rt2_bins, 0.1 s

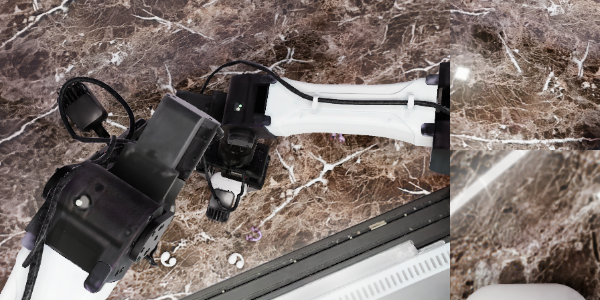R 201 52 16, -33 25 -91, 62 78 -1, 68. L 270 169 224, 53 10 -84, 28 -96 6, 40. Camera 124 88 753, 17 -7 -98, -38 -93 0

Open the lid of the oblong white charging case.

0 129 129 129 130 128 128 83 128 128 128 128 128 128 146
